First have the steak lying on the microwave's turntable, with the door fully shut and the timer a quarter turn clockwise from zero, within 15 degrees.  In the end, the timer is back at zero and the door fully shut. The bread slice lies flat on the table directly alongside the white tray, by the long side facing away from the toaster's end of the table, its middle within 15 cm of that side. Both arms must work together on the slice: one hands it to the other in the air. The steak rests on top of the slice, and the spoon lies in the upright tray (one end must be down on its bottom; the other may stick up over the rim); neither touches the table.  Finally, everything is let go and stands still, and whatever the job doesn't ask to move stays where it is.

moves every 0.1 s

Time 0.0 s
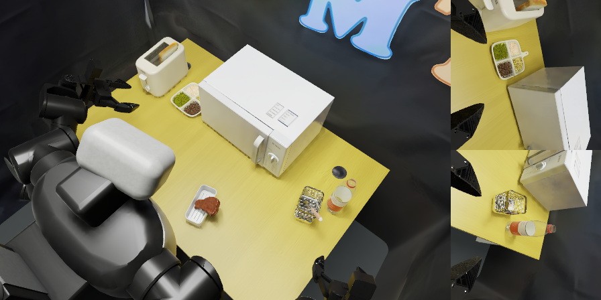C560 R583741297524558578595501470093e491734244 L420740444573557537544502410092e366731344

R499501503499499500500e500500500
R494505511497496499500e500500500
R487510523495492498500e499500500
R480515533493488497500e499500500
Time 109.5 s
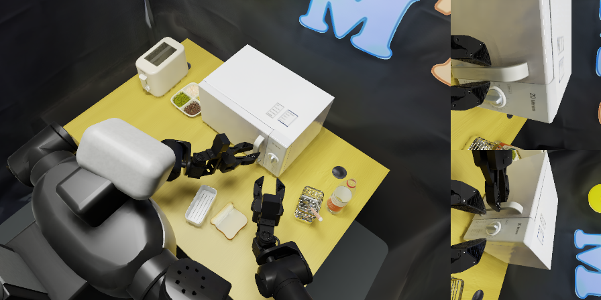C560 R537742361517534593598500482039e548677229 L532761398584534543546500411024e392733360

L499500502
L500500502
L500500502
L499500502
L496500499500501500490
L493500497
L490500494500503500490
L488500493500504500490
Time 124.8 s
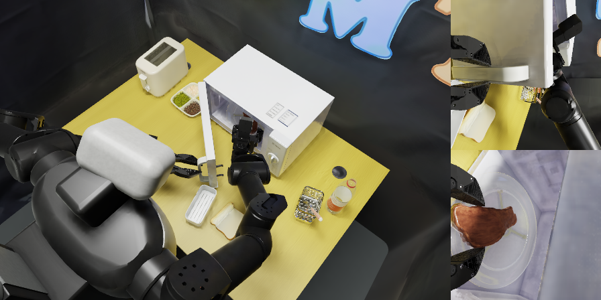C560 R525779438520548585598500478066e520705307 L480761378594534496496500400023e342699374

R494489490501497501490
R491494490500496500490
R496495493
R496496493500498500490
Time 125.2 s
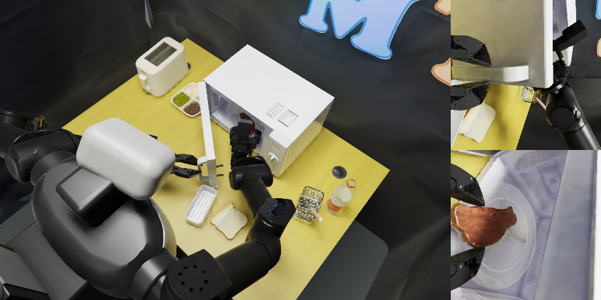C560 R522777434516548586598500482066e525704303 L480761378594534496496500400023e342699374

R495497490500497500490
R495498488500497499490
R495498489500497499490
R495497488500497500490
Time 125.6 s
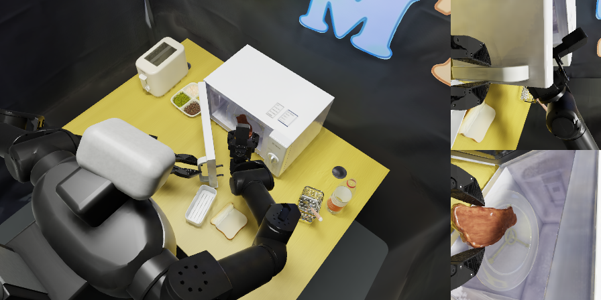C560 R519777430513548587599500486066e529704299 L480761378594534496496500400023e342699374

R498497487500497500490
R499498487500497500490
R498498487
R498497487501498500490
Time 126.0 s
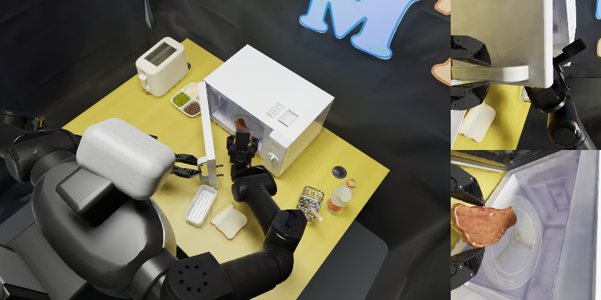C560 R518776424509549587599500490066e533703293 L480761378594534496496500400023e342699374

R499497487
R500500485500499500490
R498500486
R499499486500499500490
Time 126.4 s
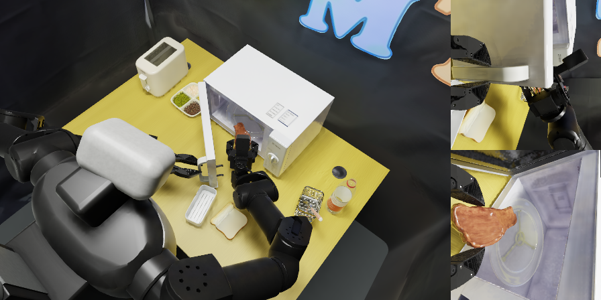C560 R517776418507548587600500491066e536703289 L480761378594534496496500400023e342699374

R499499486
R500500485
R499500486
R500499486
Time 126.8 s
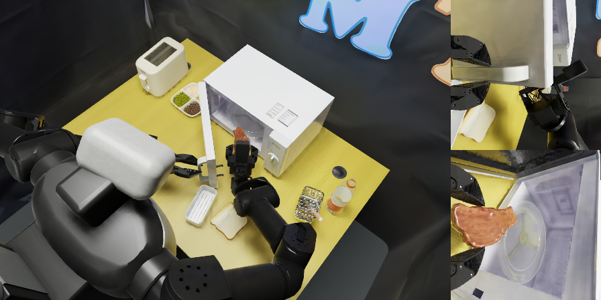C560 R517776412507548587600500492066e539702284 L480761378594534496496500400023e342699374

R501499485
R500499485
R500499486
R502498487
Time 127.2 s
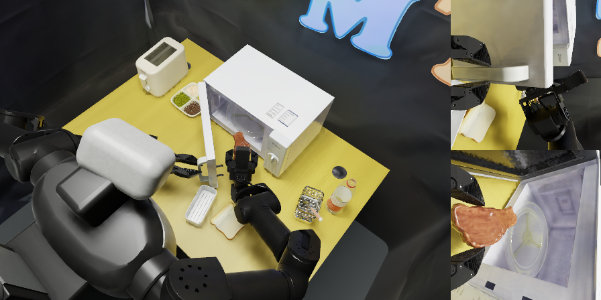C560 R517776407507548587600500492066e541702279 L480761378594534496496500400023e342699374

R505497487
R505497486
R505496487
R503497492
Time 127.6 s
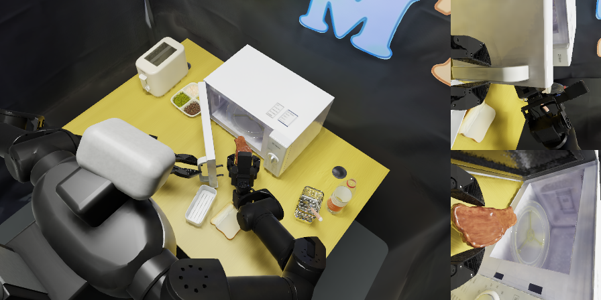C560 R518775401507549587600500492066e543700275 L480761378594534496496500400023e342699374

R503497494
R503497493
R505498491
R504498492
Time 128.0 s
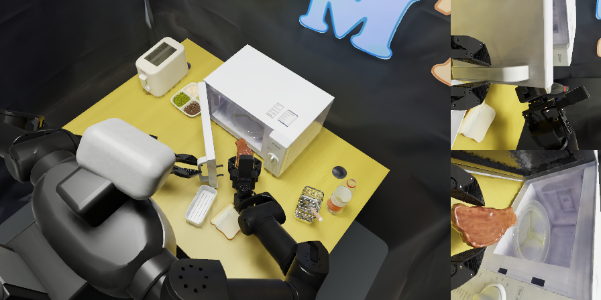C560 R519774398507548587600500492066e544700272 L480761378594534496496500400023e342699374

R503498493
R503498494
R503498494
R502498496
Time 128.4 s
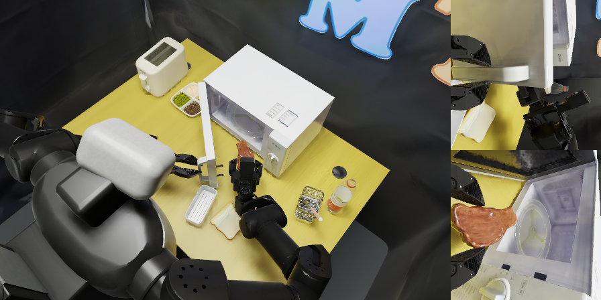C560 R520774396507548587600500492066e545699270 L480761378594534496496500400023e342699374

R502499497
R502498496
R502499495
R502499496
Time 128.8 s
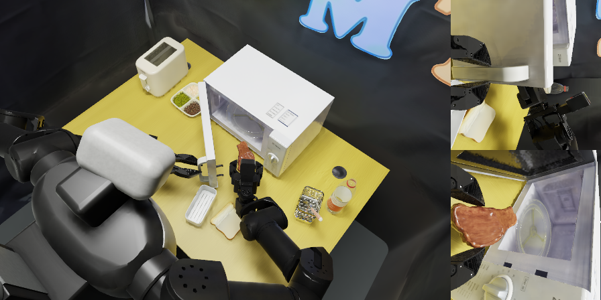C560 R520774394507548587600500492066e546698269 L480761378594534496496500400023e342699374

R502499496
R502499496
R501499496
R501499496
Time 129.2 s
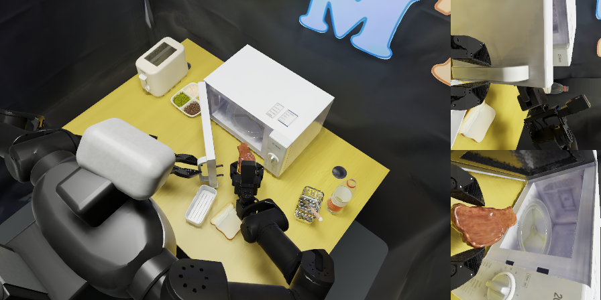C560 R521774393507548587600500492066e546698267 L480761378594534496496500400023e342699374

R502499496
R502499495
R502499495
R501499496
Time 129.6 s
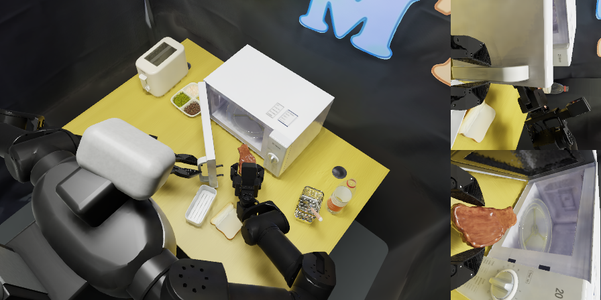C560 R521774391507548587600500492066e546698266 L480761378594534496496500400023e342699374

R501499498
hold
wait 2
R502503493500500499490e501500495
R503512473501499496490e502499484
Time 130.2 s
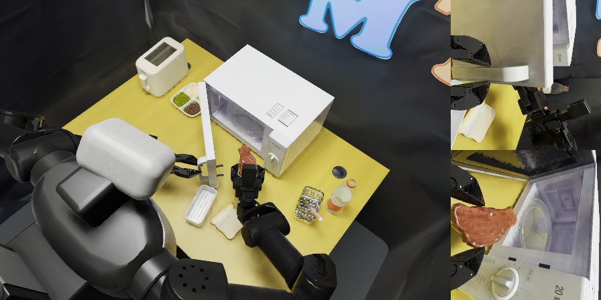C560 R522774389507547588600499492066e547697263 L480761378594534496496500400023e342699374

R502524444501498495490e502497469
R494532418500496496490e502494457
R483530402500495498490e500491451
R471521397499494501490e498488451
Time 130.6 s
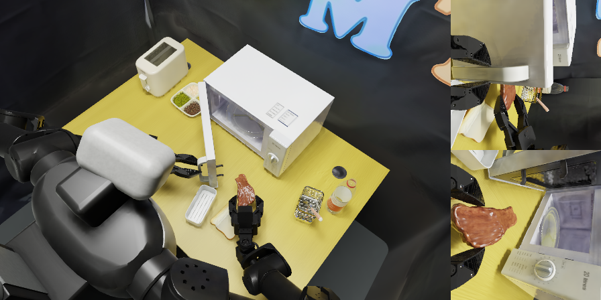C560 R517782357504543590600493498066e547695247 L480761378594534496496500400023e342699374

R465512402499494505490e496486454
R468502421499496506490e495488464
R479501449499498504490e496491477
R491499480e498497491
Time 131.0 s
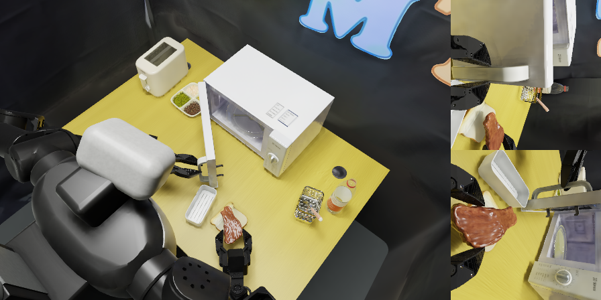C560 R506783330496543590600500504066e545691234 L480761378594534496496500400023e342699374

R499500496
hold
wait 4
R501504505
R501507509
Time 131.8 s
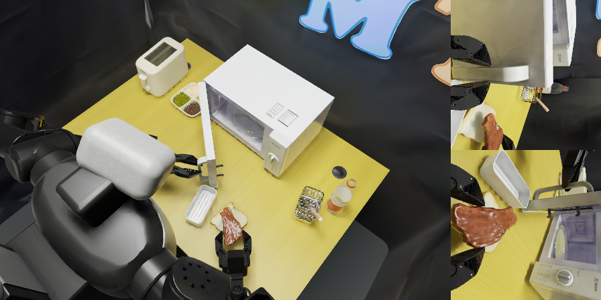C560 R506784330497543590600500504066e545691235 L480761378594534496496500400023e342699374

R500507511
R499507510
R500505506
R500504505
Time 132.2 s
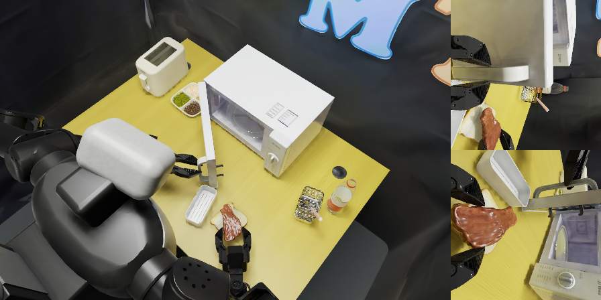C560 R506786334497543590600500504066e545694238 L480761378594534496496500400023e342699374

R500505506
R499505507
R500506506
R500505506
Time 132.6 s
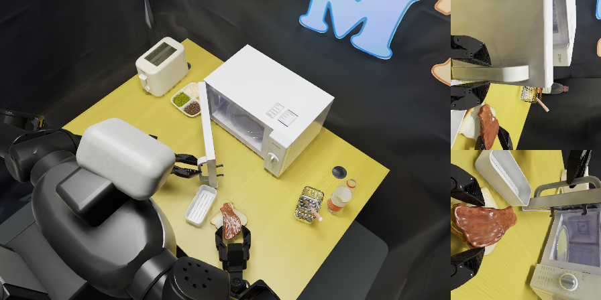C560 R506788336497543590600500504066e545695240 L480761378594534496496500400023e342699374

R500504505
R499504504
R499505503
R500504503
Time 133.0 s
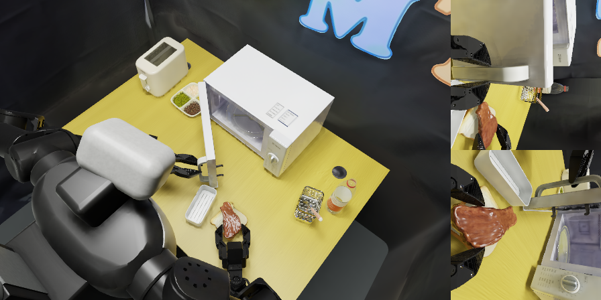C560 R506789337496543590600500504066e545697242 L480761378594534496496500400023e342699374

R501504502
R500504502
R499505502
R499505502
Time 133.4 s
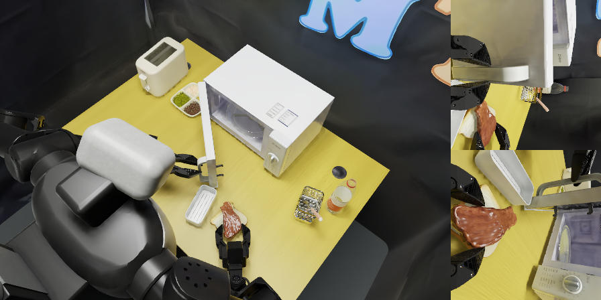C560 R506791338497543590600500504066e544698243 L480761378594534496496500400023e342699374

R500504502
R500503502
R499503502
R499504501
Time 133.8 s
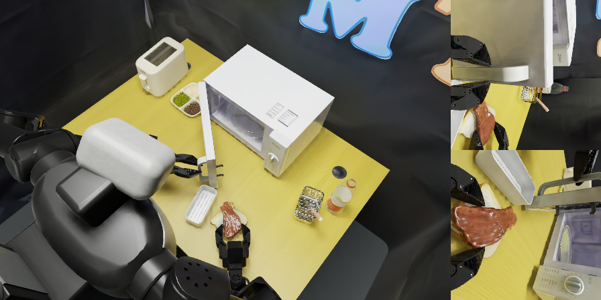C560 R506792338497543590600500504066e544699244 L480761378594534496496500400023e342699374

R500505501
R500504501
R499502501
hold
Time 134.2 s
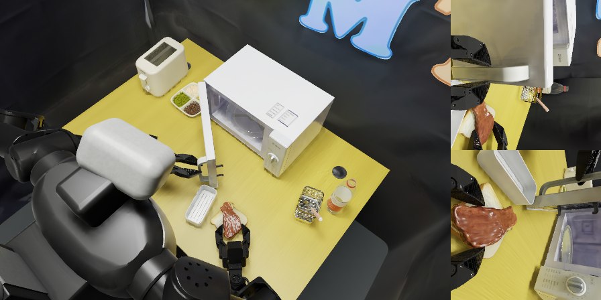C560 R506793338497543590600500504066e543700244 L480761378594534496496500400023e342699374

hold
hold
R500501501500501500515
R500501500500500500515
R500500500499500500513
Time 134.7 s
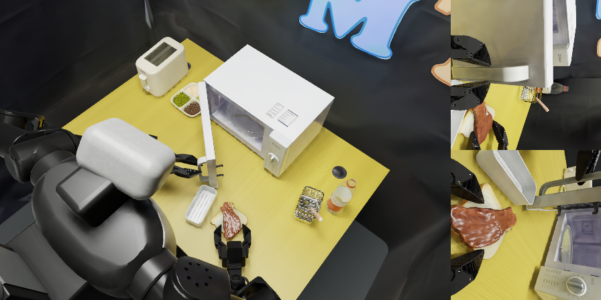C560 R506793339497543590600500504076e543700244 L480761378594534496496500400023e342699374

R501500500499500500506
hold
hold
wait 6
R500489496
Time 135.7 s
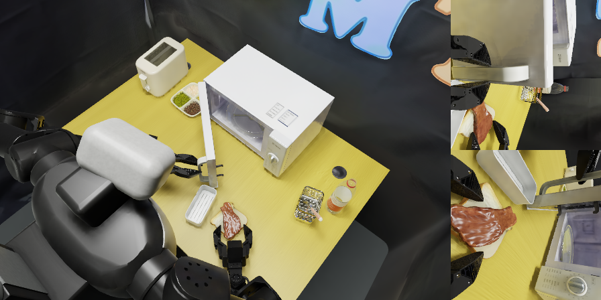C560 R506793339497544590600500504080e544700244 L480761378594534496496500400023e342699374

R500479493
R501468490
R501462489
R501464490
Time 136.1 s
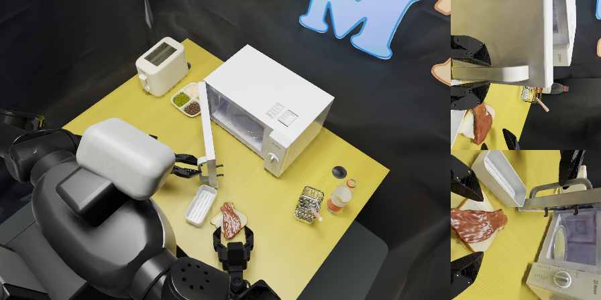C560 R506781334497544590600500504080e546690236 L480761378594534496496500400023e342699374

R500469493
R500483496
R500494500
hold
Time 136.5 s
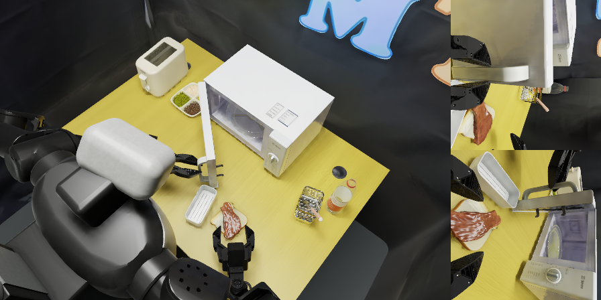C560 R506775332497544590600500503080e546685231 L480761378594534496496500400023e342699374

hold
R499500500501500500464 L506500501500498500490
R499499500501500500464 L512500502500496500490
R500501499500500500471 L515500502500496500490
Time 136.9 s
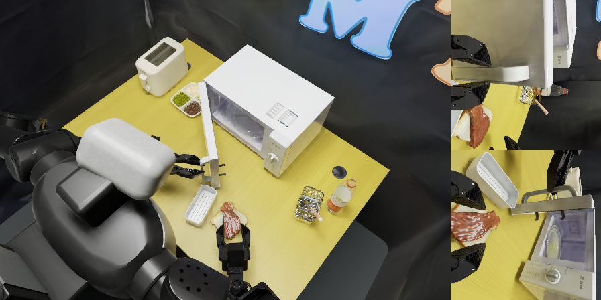C560 R506775332497543590600500504051e546685231 L483761378594534499499500400023e343702373

R500500500500500500488 L514500502500496500490
L514500503500496500490
L515500503500496500490
L515500503500496500490
